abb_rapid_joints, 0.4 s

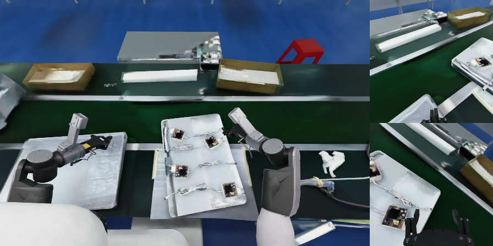R joints -5 30 20 -108 -14 31 58, 485 -332 166, 74 29 -60, 56 -77 31, 70. L joints 13 22 -9 -122 4 52 -44, 428 220 139, 67 -38 -64, -51 -86 -2, 0. Camera 111 -118 793, 52 0 -85, 0 -100 1
T_ROB_R: MoveAbsJ [-5.0,29.6,19.9,-107.6,-14.1,31.2,57.6], vmax, fine, tool0;
T_ROB_R: g_MoveTo 70.4;
T_ROB_L: MoveAbsJ [13.3,21.8,-8.9,-122.1,4.1,51.9,-44.3], vmax, fine, tool0;
T_ROB_L: g_MoveTo 0.0;

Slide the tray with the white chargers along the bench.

T_ROB_R: MoveAbsJ [-0.2,35.4,14.7,-100.1,-15.6,20.5,59.6], vmax, fine, tool0;
T_ROB_L: MoveAbsJ [12.8,24.2,0.3,-124.0,6.7,51.2,-45.3], vmax, fine, tool0;
